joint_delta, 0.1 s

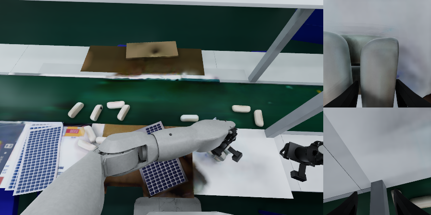R joints -25 -90 74 108 61 14 32, 343 -521 144, 23 -9 -97, 38 92 1, 45. L joints 42 2 -88 -69 -32 23 71, 386 -232 59, -10 -9 -99, -68 73 0, 45. Torso joints -127. Base. Head 0 60. Camera 163 60 874, 50 -1 -86, 0 -100 1

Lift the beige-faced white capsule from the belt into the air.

R500500500500500500500499 L500501502493500503509499 B500500500
